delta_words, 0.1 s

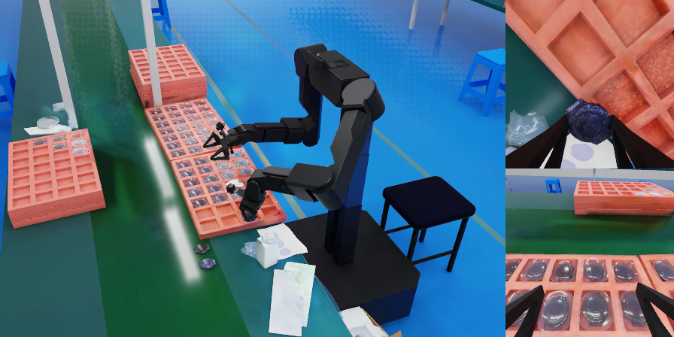R -184 1111 1750, -88 34 -34, -37 -2 93, 99. L -12 1171 1405, -17 98 7, 37 0 93, 46. Camera 1235, 0 56 83, 100 0 0

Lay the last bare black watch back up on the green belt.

L left 37 up 8 near 72 tipnear 1 ccw 6 tipleft 2 close 16
